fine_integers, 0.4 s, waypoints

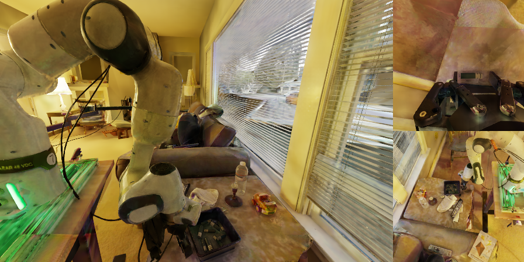R 426 -78 28, 18 6 -98, -24 97 1, 68. Camera 357 -489 587, 24 93 -28, 97 -25 2
42593,-7832,2762,-3562,29319,504,6780

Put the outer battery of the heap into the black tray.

43306,-7811,1264,-3604,29307,462,6707
